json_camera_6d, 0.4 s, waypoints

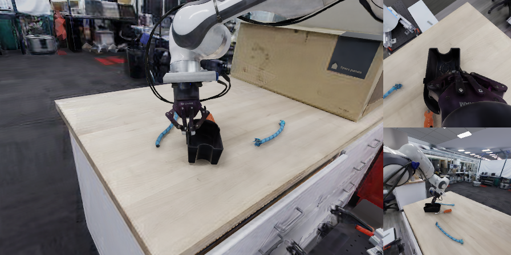R -8 35 662, 5 100 -4, -100 5 -2, 4. Camera 390, 9 -88 -47
{"arm": {"position": [-0.008, 0.035, 0.662], "rotation": [0.014, -0.039, -0.999, -0.999, 0.051, -0.016], "gripper": 0.004}}

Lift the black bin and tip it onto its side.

{"arm": {"position": [-0.006, 0.013, 0.651], "rotation": [0.020, -0.042, -0.999, -0.998, 0.058, -0.022], "gripper": 0.000}}
